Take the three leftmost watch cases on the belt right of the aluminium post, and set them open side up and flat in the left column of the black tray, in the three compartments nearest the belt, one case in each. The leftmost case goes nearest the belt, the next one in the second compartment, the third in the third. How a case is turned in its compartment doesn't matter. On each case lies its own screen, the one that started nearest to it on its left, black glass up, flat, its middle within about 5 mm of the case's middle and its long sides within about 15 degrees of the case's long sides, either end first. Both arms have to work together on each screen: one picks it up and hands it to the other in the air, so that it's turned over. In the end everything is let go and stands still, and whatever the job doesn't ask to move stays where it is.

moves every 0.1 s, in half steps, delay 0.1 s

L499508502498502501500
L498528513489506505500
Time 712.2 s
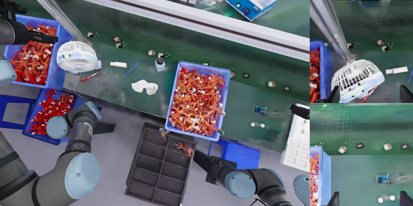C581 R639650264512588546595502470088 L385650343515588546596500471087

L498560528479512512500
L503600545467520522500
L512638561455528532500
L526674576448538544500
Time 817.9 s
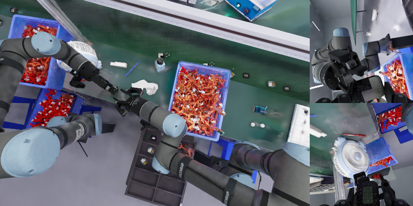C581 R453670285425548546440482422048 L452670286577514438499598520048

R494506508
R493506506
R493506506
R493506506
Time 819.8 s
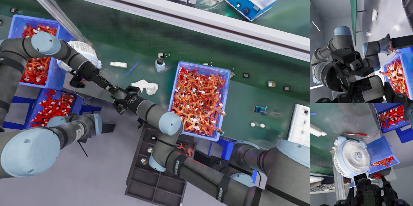C581 R451672287426548547440483422048 L452670286577514438499598520048

R499500502500500500460
R500500500500500500460
hold
R500500500500500500465
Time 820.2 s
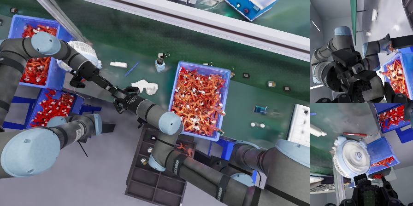C581 R450672287425548547440483422036 L452670286577514438499598520048

R500500500500500500465
R500500500500500500465
hold
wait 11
L500500500500500500520
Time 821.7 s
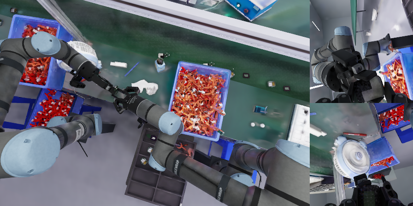C581 R450672287425548547440483422036 L452670286577514438499598520048

L500500500500500500520
L500500500500500500520
L500500500500500500520
L481476514500500500519
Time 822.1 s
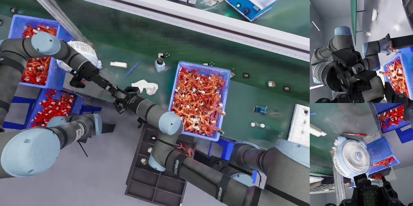C581 R450672287425548547440483422036 L452670286577514438499598520064

L463452530
L463454530
L469464524
L481478514
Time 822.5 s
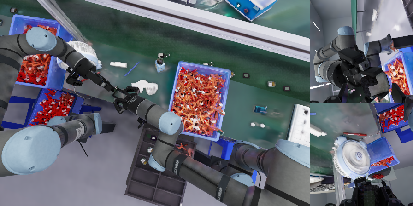C581 R450672287425548547440483422036 L448665288577514438499598520068

L490488507
L495494506
L497498503
hold
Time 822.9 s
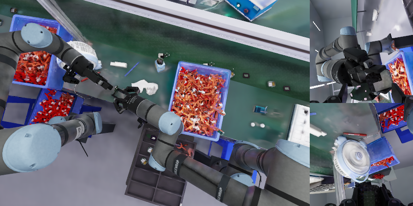C581 R450672287425548547440483422036 L447664289577514438499598520068

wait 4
R497506497499500496490
R486528489497498490490
R472564475492494481490
R456610457487488468490
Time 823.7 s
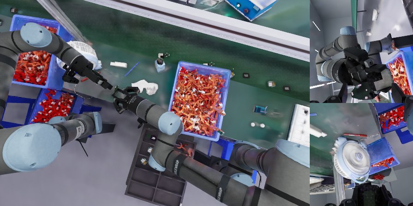C581 R450674286426549546440483422036 L447664290577514438499598520068

R444656435479482456490
R439700412474478445490
R440736388468474434490
R456692407474478447490
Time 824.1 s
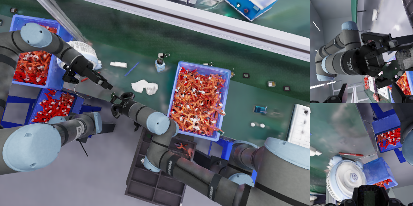C581 R443693278434566536443487419036 L447664289578514438499598520068

R467710389472476439490
R483728372470474432490
R492684394476480445490
R509706372470476434490
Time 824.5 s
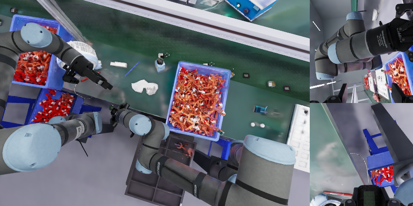C581 R439719265451585521449491415036 L447664289577514438499598520068

R530718354468476426490
R529676379474480439490
R551688362471478429490
R573690350469478424490
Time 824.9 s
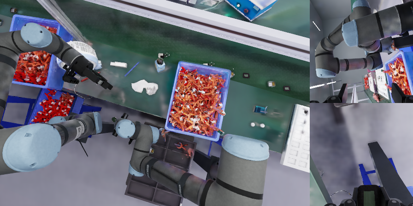C581 R441742250475597506455494411036 L447664289577514438499598520068

R597696334467476414490
R584652367473480431490
R598640365475482428490
R609626368474482426490
